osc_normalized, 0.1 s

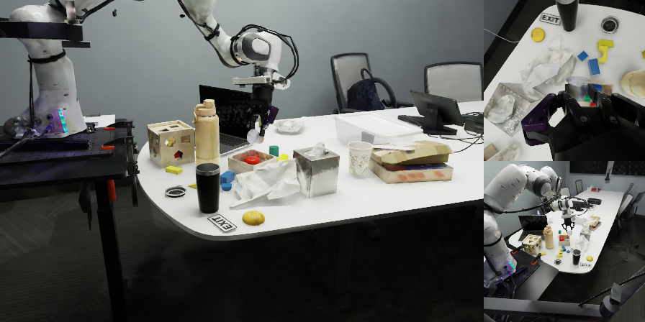R 625 -143 174, -25 -33 -91, -58 80 -13, 45. Camera 231 -1378 559, 25 90 -35, 96 -27 0

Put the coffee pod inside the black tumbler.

[-0.103, -0.111, 0.026, -0.078, 0.137, 0.010, 0.88]
